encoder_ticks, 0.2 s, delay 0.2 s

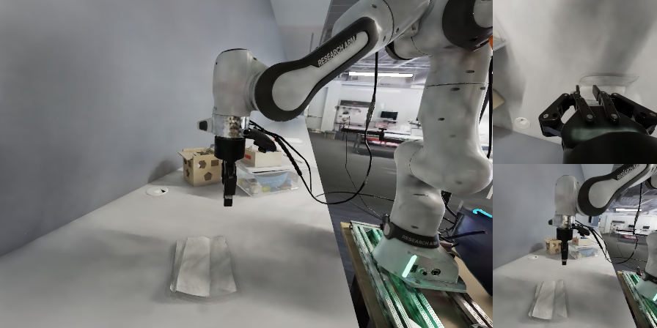R joints 4 4 16 -123 -4 127 -1, 517 180 131, -1 -3 -100, -41 91 -3, 37. Camera 361 631 375, 23 -93 -29, -96 -26 8
2094,2093,2230,650,2002,3493,2035,37

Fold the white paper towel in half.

2100,2218,2231,742,1977,3527,2011,37
